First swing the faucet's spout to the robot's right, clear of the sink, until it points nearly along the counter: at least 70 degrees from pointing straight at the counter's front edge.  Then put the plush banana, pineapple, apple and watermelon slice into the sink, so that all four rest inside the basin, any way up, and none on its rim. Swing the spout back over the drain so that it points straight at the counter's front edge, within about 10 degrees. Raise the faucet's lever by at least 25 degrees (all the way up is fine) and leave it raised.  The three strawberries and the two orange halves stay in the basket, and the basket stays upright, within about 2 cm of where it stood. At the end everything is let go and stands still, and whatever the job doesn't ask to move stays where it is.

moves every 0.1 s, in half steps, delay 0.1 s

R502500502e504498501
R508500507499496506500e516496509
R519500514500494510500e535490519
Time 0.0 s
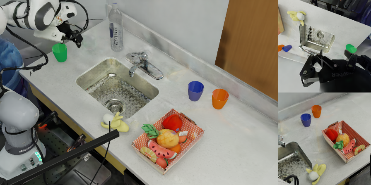C549 R424759543518597515409511541088e367663427

R536502523500488518500e558486532
R554506531499484525500e578482548
R573514535498482529500e595480567
R593526533494480530500e602484584
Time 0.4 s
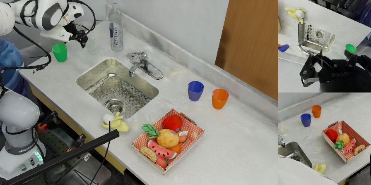C549 R429760544511598516407505537088e373662430

R612538527492480528500e604490600
R631550518491480524500e600496611
R645556507488482519500e592504619
R657556496487482513500e580512624
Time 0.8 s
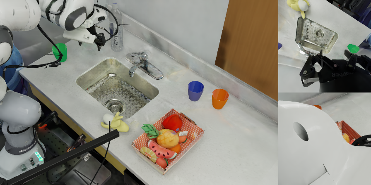C549 R444764546499599515405495530088e385660439

R661550485485482507500e566518625
R661540477486482501500e551522620
R654526472485482495500e539526612
R643514469486482493500e528526600
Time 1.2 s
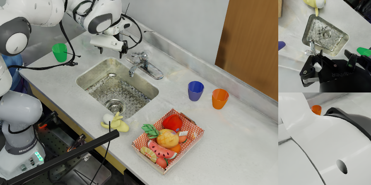C549 R470774541495600508403493523088e396662455

R623500471486484491500e515524589
R596490481488486492500e506522574
R566486492490488494500e502516557
R537488500495492497500e500512539
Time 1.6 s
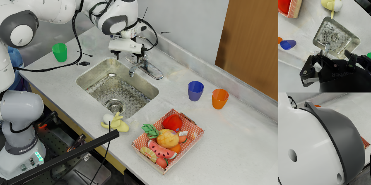C549 R486775535499600502402498518088e399665465

R517492504498494498500
R507492505
R503492503
R503492503
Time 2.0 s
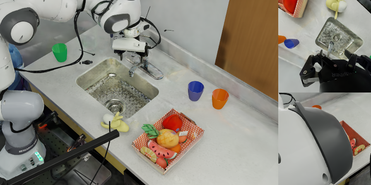C549 R491775535501600500401501515088e399666469

R503492503
R503494503
R500496502
hold
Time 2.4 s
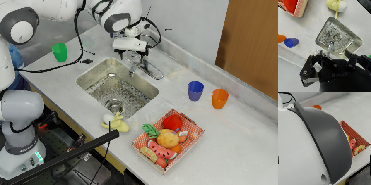C549 R491774535501600500401501514088e399666469

hold
hold
hold
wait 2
R500514500500500502470
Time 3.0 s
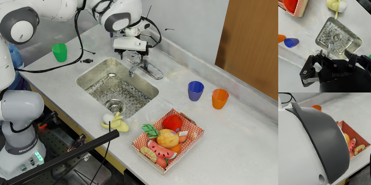C549 R491774535501600500401501514088e399666470

R498528500500500502470
R500556498498500500474
R502578498498500498484
R503594497500502498494
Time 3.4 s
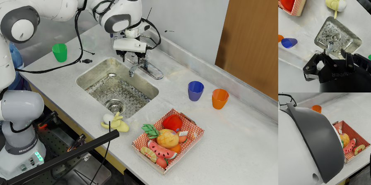C549 R490776536499600500401499514064e399667472

R508602498
R521584495501496496500
R535564492501490496500
R553536490503484495500
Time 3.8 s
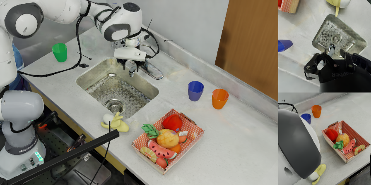C549 R490790535498600498401498513058e399671480

R568518491503480495500
R591506496505472495500
R607504501503464497500
R617506511502460498500
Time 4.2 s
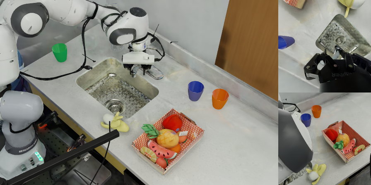C549 R499792533499600499400499502058e404674484

R623508518500458500500
R622510533500458500500
R620512543500458500500
R612514553500460500500
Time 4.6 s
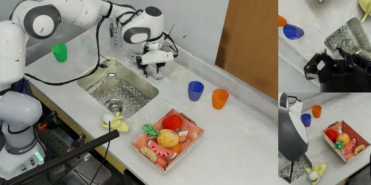C549 R513792534500600500401500483058e411680489

R605514561500462500500
R583512553500470500500
R567512545500478500500
R545508529502488500500
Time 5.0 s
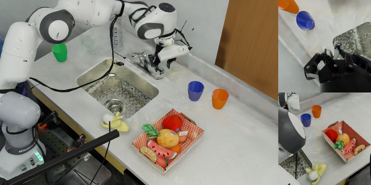C549 R527792541500600499407500462058e422691494

R530506516
R518504508
R513502503
R511502502
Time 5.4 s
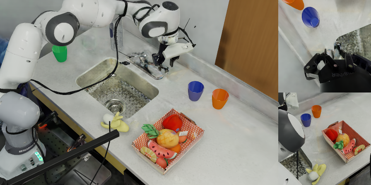C549 R530793544501600498409500458058e425696496

R511502502
R508502500
R506500499
hold
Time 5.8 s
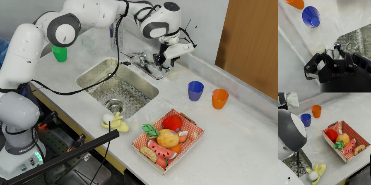C549 R531793544500600500409500458058e426696495

hold
hold
hold
R498486500498500500522
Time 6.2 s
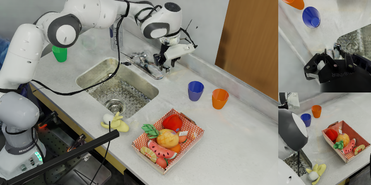C549 R532793544500600500409500459058e426696495

R498472500498500500522
R498432500498502500518
R497396495498502500509
R472380457498494500500
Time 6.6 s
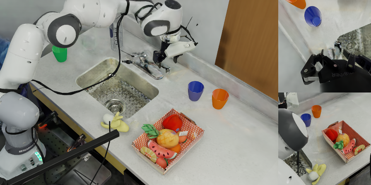C549 R532789546500600501409501458080e426695494

R448376419496486501500
R411418376496476501500
R379464350497466503500
R358504337499462504500
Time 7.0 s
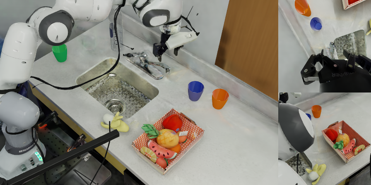C549 R530773537501600500413501452080e421686488

R347528335500458502500
R341542336502456502500
R338548341504454501500
R338558349507452503500
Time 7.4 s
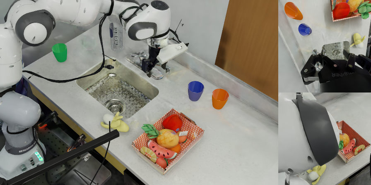C549 R516775513501600496423498437080e410671473

R340564357509452502500
R349570369511454502500
R357572382513456501500
R375564407513460501500
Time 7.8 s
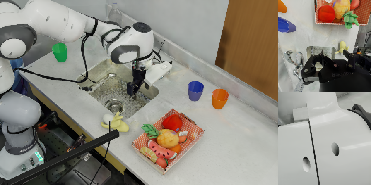C549 R499784490500600495437496422080e402663453

R393556423512466499500
R417540451512474499500
R436528469510480498500
R454518488510484498500
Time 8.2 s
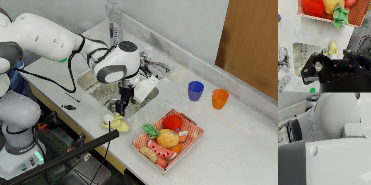C549 R488791477499600496448496415080e397662440

R469512497507488496500
R476510501506492499500
R480508502506494499500
R480508502506494499500
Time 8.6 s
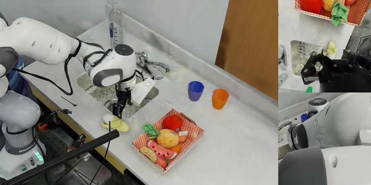C549 R485792476499600498451498413080e395662436

R480508502506494499500
R482508502504494499500
R486504503
R493500506
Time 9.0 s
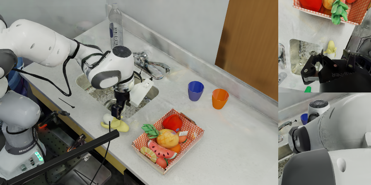C549 R483793475500600499453499412080e394662434

R497500505
hold
hold
R504502499
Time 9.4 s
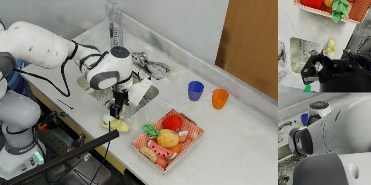C549 R482793476500600500454500411080e394662432

R504500499
R504500499
R504500499
R504500499
R504500499
R504500499
R503516497
R503532495
R502566491
R498596490
R496610491
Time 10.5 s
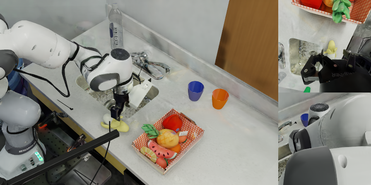C549 R483796476501600500454500411080e395662434

R498612490
R502600489
R506588489494500499500
R506572489494500499500
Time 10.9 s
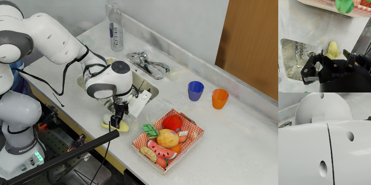C549 R481811476499600502453502412080e403663452

R505558493
R505538495
R505524495
R505512495
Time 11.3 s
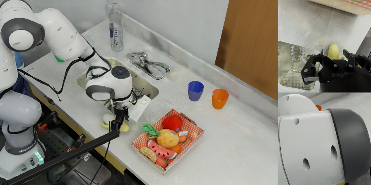C549 R482819475500600499454499411080e406667465

R503506497
R502504500
R498506502
R498506500
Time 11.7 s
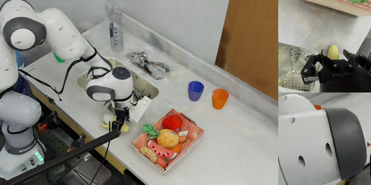C549 R482820474500600499454499411080e407667466

R498504500
hold
hold
hold
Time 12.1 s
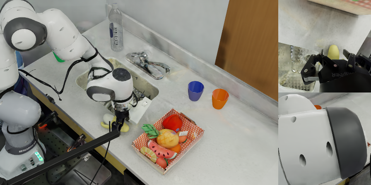C549 R482820474500600500453500412080e408667466

R500500500500500498460
R500500500500500498460
R500500500500500500460
R498500500500500500460
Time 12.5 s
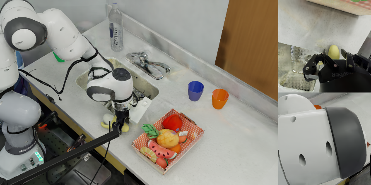C549 R482820474500600500453500412061e408668466

R498500500500500500460
R498500500500500500460
R498500500500500500460
R498500500500500500465
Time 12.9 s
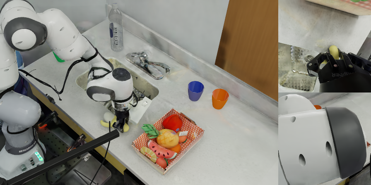C549 R482820474500600500453500412035e408668466

R498500500500500500465
R498486500500500500465
R498474500
R498450500
R495428503
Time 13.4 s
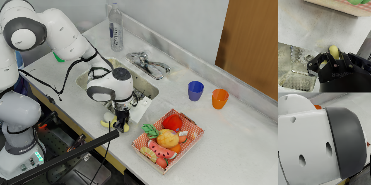C549 R483819474501600499454499411035e407667464

R487398507500502502490
R480376511
R476346513503504503490
R479320515502504502490
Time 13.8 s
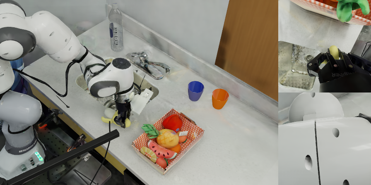C549 R484808474502600494456495410035e402663451

R487328534500504500490
R491346553497504497490
R494398595491502496490
R497444628485502497490
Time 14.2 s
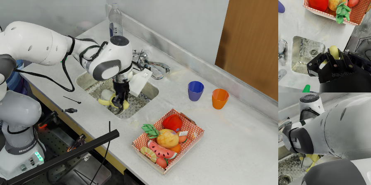C549 R483785482502600496457497410034e394662430

R500490651481502498490
R503520665479504498490
R514554648475504499490
R523578634475504497490
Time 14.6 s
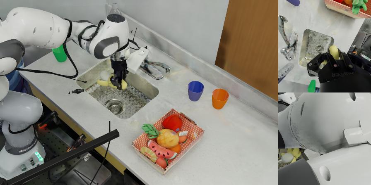C549 R480781505503600494459496409034e396662441

R532618591476504495490
R537648557478502493490
R537670512480500492490
R537678484484500493490
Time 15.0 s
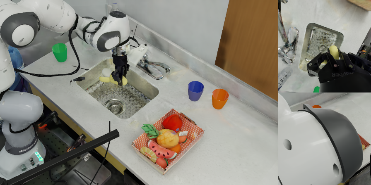C549 R480797521503599486459489410034e400667468

R536678468489500494490
R535676462493500497490
R530664461
R525656466
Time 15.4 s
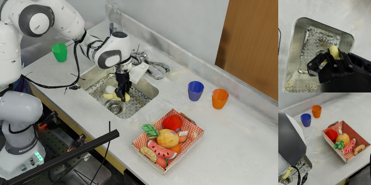C549 R483824517506598481458485410034e406678489

R523630474
R523610483
R521586491
R520572496
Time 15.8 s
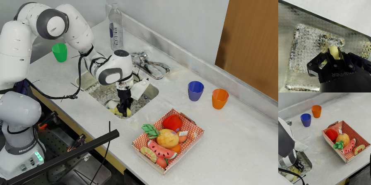C549 R484842512506598480458484411034e413689497

R516554499
R514542499
R513526501
R511514504
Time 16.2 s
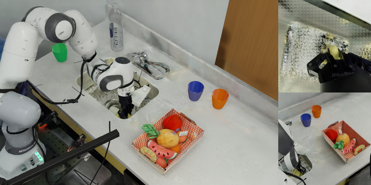C549 R485852510506598479458484411034e418695501

R511504504
R509500504
R507500505
R505500503
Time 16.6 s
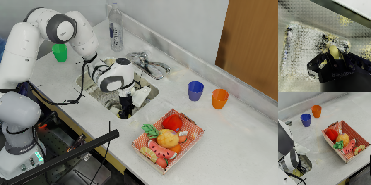C549 R486853510506598480458484410034e419697501

hold
hold
hold
hold
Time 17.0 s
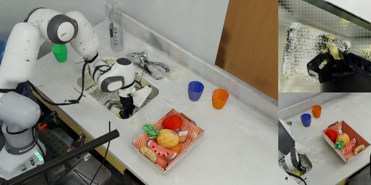C549 R487853511506598480458484410034e419697501

R500500500498500500540
R500500500498500500540
R500500498498500500540
R500500498498500500532
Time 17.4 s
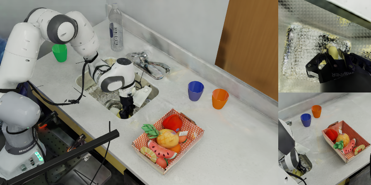C549 R487853511506598480459485410048e419697501

R500500498498500500523
R500498498498500500513
hold
hold
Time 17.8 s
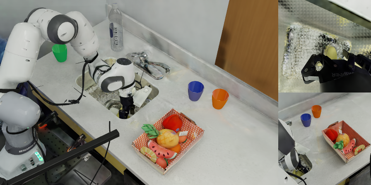C549 R487853511506598480459484410076e419697501

hold
hold
hold
R498484500500500500482
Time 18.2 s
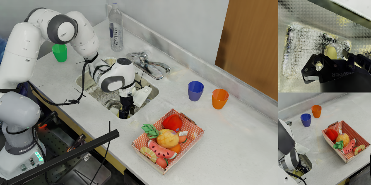C549 R487853511505598480459484410076e419697501

R499470504500500500482
R495430513500500500486
R490390521
R484344530
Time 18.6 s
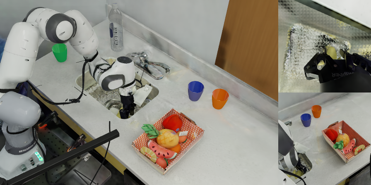C549 R488850512506598479459483410058e417695501

R477312534
R468298532
R461296527
R462300521511502502500
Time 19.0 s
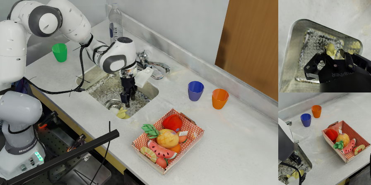C549 R489825518507597478460483410058e408682493

R465304516517498502500
R477312489521496502500
R488318464525492501500
R509364410523492491500
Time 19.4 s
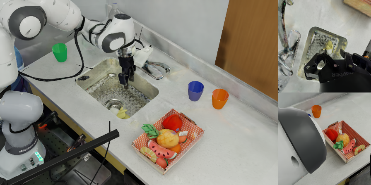C549 R488797522507598483462487408058e401669475

R523406370521492483500
R528452340518492480500
R531480335520492477500
R534492339517490474500
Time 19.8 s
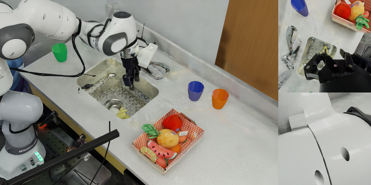C549 R496782501515598488466493406058e399663451

R535494343510488471500
R533492353506486470500
R532490364504486471500
R525490388504488472500
